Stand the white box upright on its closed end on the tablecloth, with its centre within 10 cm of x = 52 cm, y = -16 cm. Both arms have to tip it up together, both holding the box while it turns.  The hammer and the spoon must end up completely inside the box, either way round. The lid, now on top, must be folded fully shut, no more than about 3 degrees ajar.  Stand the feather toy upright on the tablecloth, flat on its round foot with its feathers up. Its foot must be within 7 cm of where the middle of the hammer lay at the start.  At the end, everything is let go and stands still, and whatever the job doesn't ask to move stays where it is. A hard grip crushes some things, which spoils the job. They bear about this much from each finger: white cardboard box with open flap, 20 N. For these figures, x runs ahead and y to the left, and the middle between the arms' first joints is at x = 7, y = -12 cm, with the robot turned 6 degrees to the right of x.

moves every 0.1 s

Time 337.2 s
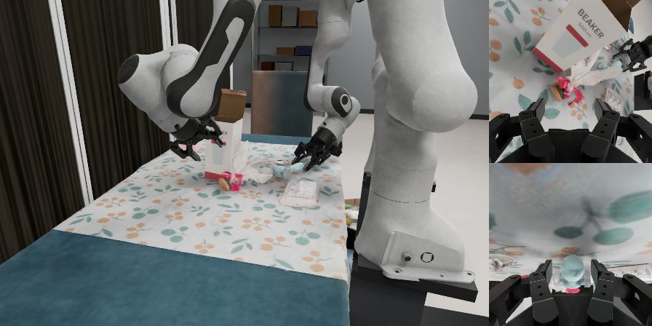C520 R549608533434557451560501420050e591455551 L476575479543571556584446504065e536454413

R502499500
R502499500
hold
hold
hold
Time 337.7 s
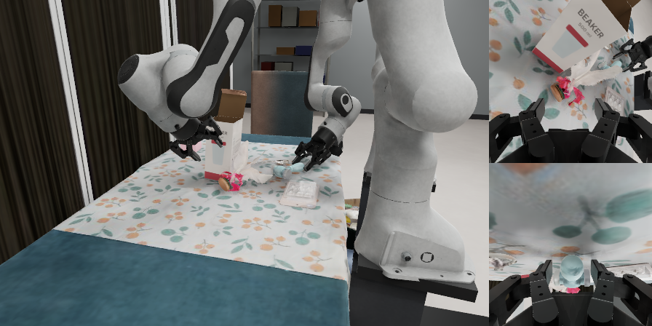C520 R550608533434557451560501420050e591454551 L476575479543571556584446504065e536454413

hold
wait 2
R500501499500499499460
R500501499500499499460
R500501499500499499460
R500501499500499499463
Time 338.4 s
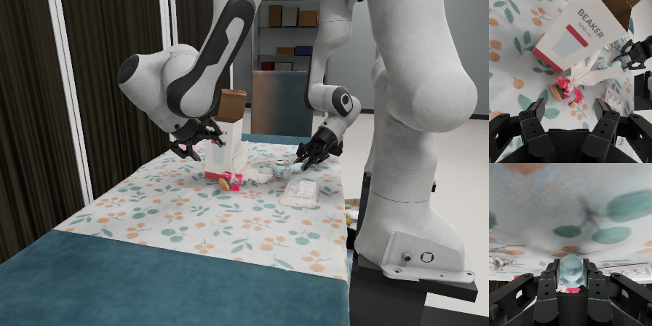C520 R550607533434557451560501420029e592454551 L476575479543571556584446504065e536454413

R500501499500499499471
R500501499500499499471
R500501499500499499471
hold
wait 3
R499492501
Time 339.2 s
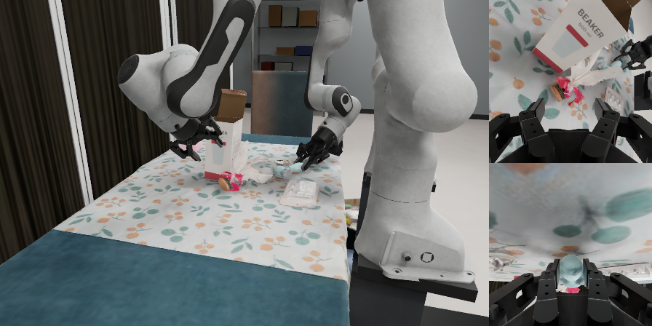C520 R550607533434557451560500420029e593453550 L476575479543571556584446504065e536454413

R498483502
R485467511503499498490
R473453519507499496490
R462441524511497495490
R455434526513497494490
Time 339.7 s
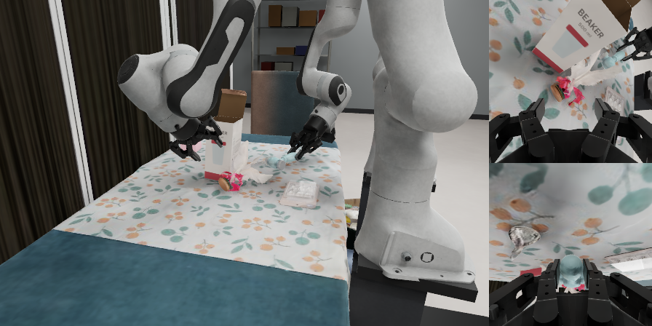C520 R543597539440564452563501422029e602447537 L476575479543571556584446504065e536454413

R456429519517496492490
R461429510519495490490
R471433496521495488490
R480438486521495488490
R488444478521495487490
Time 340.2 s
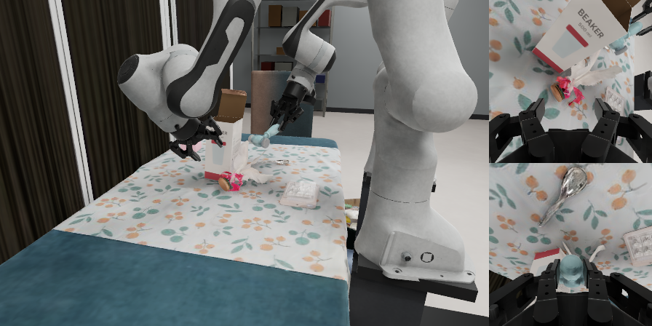C520 R528572542456583466571509430029e625443513 L476575479543571556584446504065e536454413

R495449475521495487490
R499453475521495486490
R500454475521495486490
R501454475520494484490
R501454477520495483490
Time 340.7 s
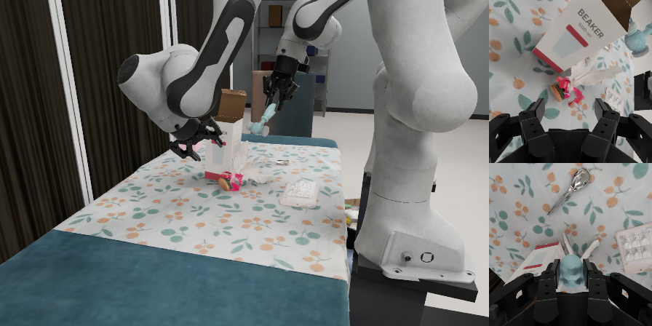C520 R524553531472596491579517441029e641449494 L476575479543571556584446504065e536454413

R500454479520495482490
R499454479520495482490
R497455480519495481490
R494455481519495481490
R486459484519495481490
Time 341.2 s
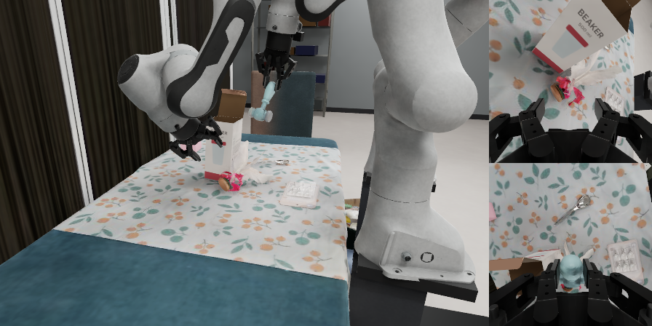C520 R521534521489598519586519453029e643454484 L476575479543571556584446504065e536454413

R478463487518496481490
R468475493514497482490
R459485499510498483490
R454496506505499485490
R452503511502500487490e423478540
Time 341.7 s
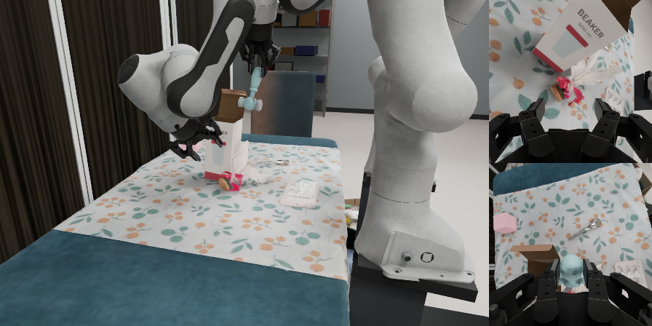C520 R508525518500590543591517462029e628452483 L476575479543571556584446504065e536454413

R455507512499500488490e428480546
R461507511497501490490
R469506509496501491490
R481502507495502493490
R486500506495502494490
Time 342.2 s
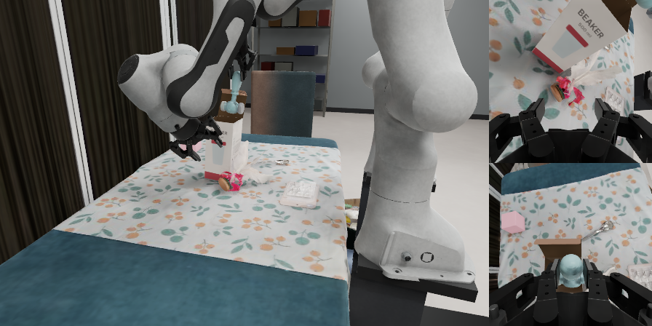C520 R494528521505589546592513464029e609448493 L476575479543571556584446504065e536454413

R490499506496501494490
R492499507497501494490
R494499508498501494490
R496498509498502494490
R497498509498502495490
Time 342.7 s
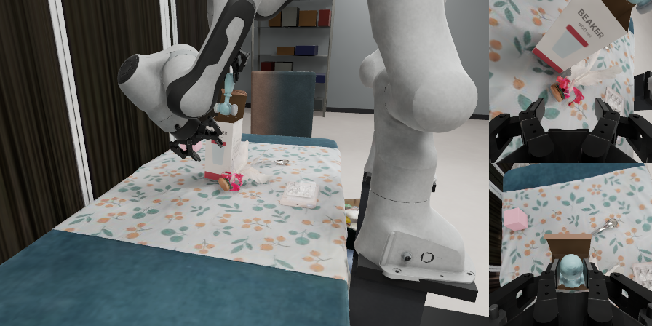C520 R489529521506589546593512464029e603448496 L476575479543571556584446504065e536454413

R497497509498502495490
R497497510499501495490
R500497509499501494490
R503497508499501494490
R505497507498501494490
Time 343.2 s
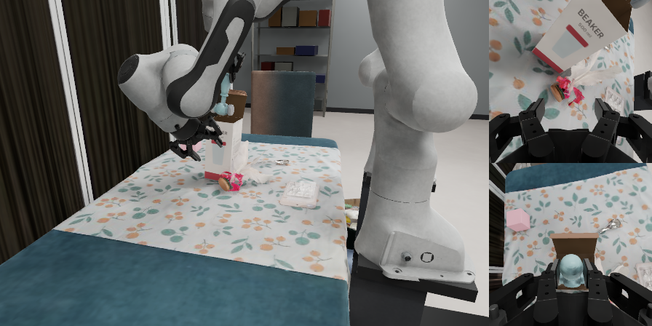C520 R486530522506588547592512464029e600449496 L476575479543571556584446504065e536454413

R506496507498501495490
R506496507497501495490
R506496507497501495490
R505497506497501495490
R503498503498500497490
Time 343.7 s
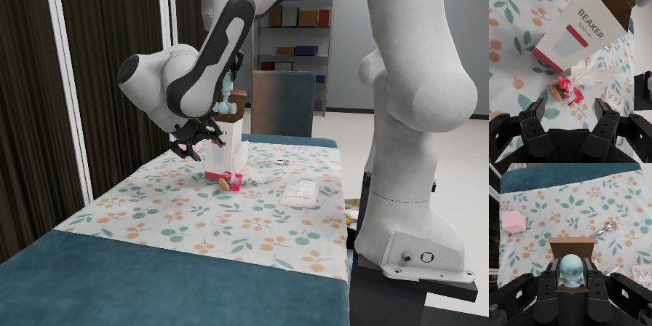C520 R488529523510589545592508463029e599450495 L476575479543571556584446504065e536454413

hold
hold
R500501498
hold
hold
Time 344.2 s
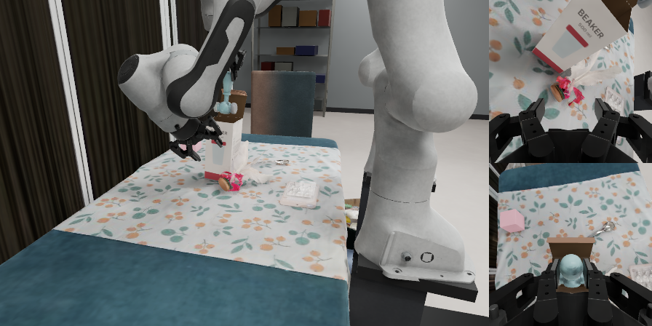C520 R488529523511589545593507463029e599450495 L476575479543571556584446504065e536454413

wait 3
R499507500500499501490
R497515498501498503490
R497522498501498503490
R497529498
R497535499
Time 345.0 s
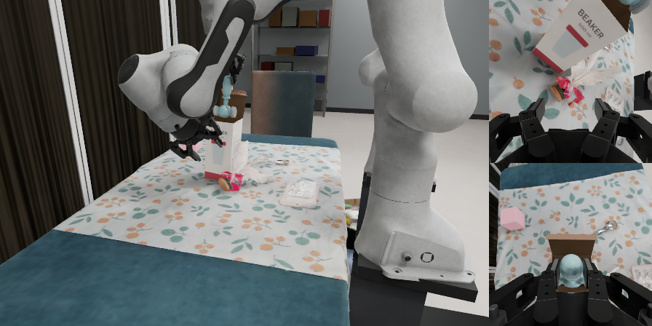C520 R487533522510589545593508465029e598450494 L476575479543571556584446504065e536454413

R496539500
R495545501
R495550502
R495552502
R495550502
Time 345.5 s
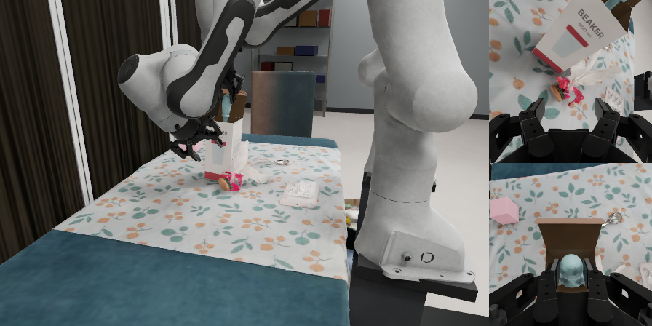C520 R487548522510589545593508464029e595454489 L476575479543571556584446504065e536454413

R495538502e488515480
R495532501e490514482
R494527500
R494525499
R495523500
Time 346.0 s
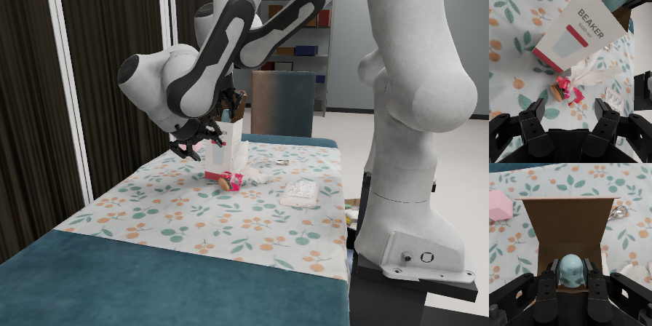C520 R486559522510588546593508464029e591459483 L476575479543571556584446504065e536454413

R496518500
R496515500
R496513499
R496513499
R496513499
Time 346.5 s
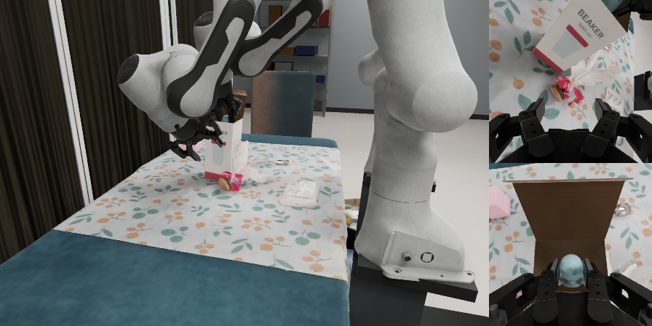C520 R485563523511588546593508464029e589461481 L476575479543571556584446504065e535454413

R496513499
R497511498
R497508498
R497505498
R497504498
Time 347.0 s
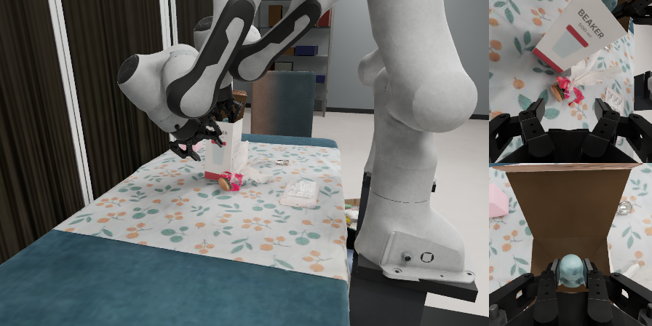C520 R485566523511588546593508464029e588462480 L476575479543571556584446504065e535454413

R497503498
R497503498
R498503498
R500502498
R501501498
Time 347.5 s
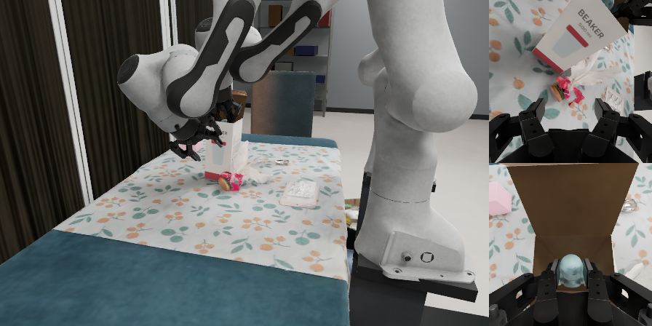C520 R484567523508588546593510465029e588462480 L476575479543571556584446504065e535454413

R501500498
R501499498
R501499498
R502499498
R502498498
R501498499
R501498500
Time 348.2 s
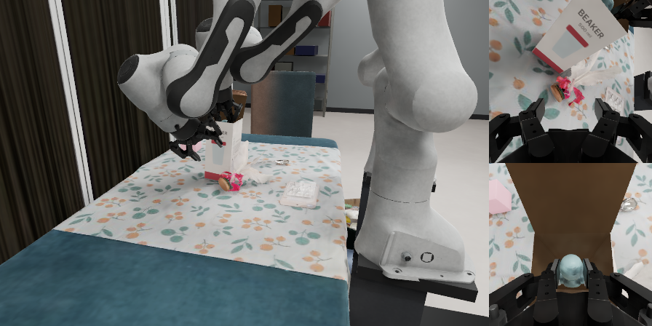C520 R484567522508589546593510465029e588462480 L476575479543571556584446504065e535454413

R501499501
R501499501
R501499502
hold
hold
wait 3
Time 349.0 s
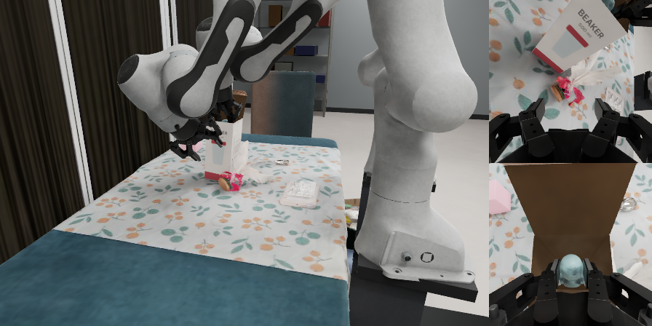C520 R485567522508589545593510465029e588461481 L476575479543571556584446504065e535454413

hold
R500500500500500499514
hold
hold
R500500500500500499496
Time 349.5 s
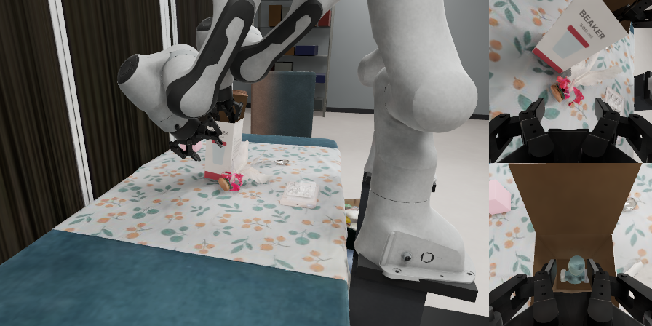C520 R485567522508589545593510465040e588461481 L476575479543571556584446504065e535454413

R500500500500500499494
R500500500500500499493
hold
hold
hold
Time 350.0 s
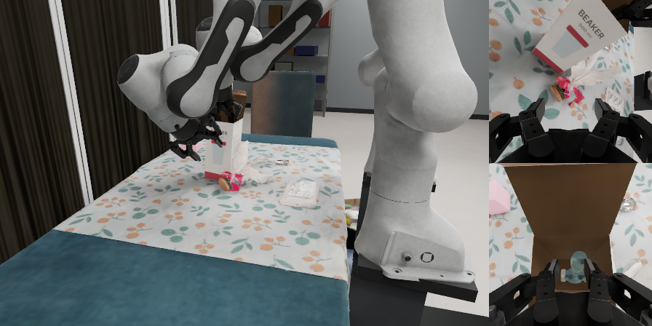C520 R485567522508589545593509465033e588461481 L476575479543571556584446504065e535454413

hold
hold
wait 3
R499487499 L501500500499501502500
R500473498 L501501500498503504500
R507461496498502503500 L502502499496505507500
